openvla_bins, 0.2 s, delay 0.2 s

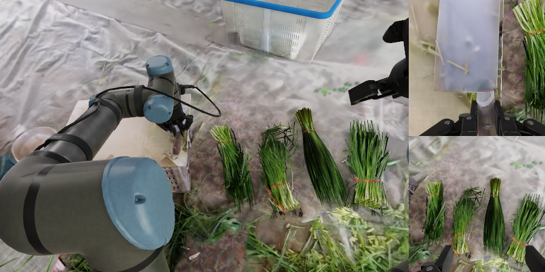R 377 -86 565, 6 14 99, 99 -16 -4, 88. L -97 -10 949, 11 60 79, 99 -5 -10, 22. Camera 1046, -11 -59 -80

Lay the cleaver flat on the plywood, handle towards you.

128 128 128 128 128 128 255 128 131 132 128 128 128 1
